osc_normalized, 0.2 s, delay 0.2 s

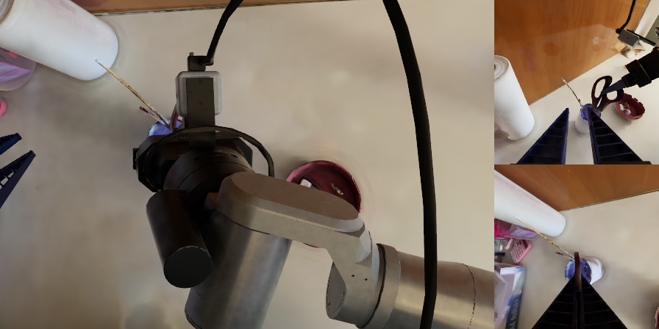R 392 54 176, 49 48 -73, 11 -86 -49, 6. L 364 203 275, 65 -67 -37, -68 -73 13, 27. Camera 303 -200 861, 7 24 -97, 2 -97 -24

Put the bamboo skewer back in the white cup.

[0.007, -0.025, -0.016, 0.053, 0.000, -0.011, 1.00, 0.000, 0.000, 0.000, 0.000, 0.000, 0.000, 0.47]
